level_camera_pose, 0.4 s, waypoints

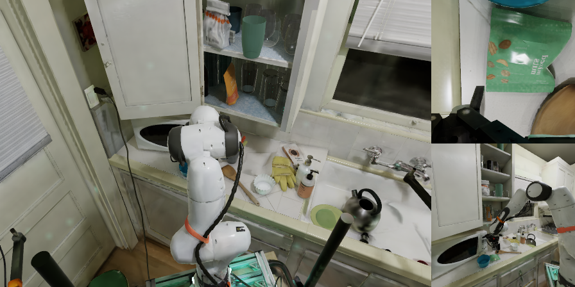R -16 1111 1011, -1 100 2, 39 -2 92, 88. Camera 1193, 0 68 73, 100 0 0
R496778503499600502539498592088

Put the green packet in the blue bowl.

R492778504500600500550500587088
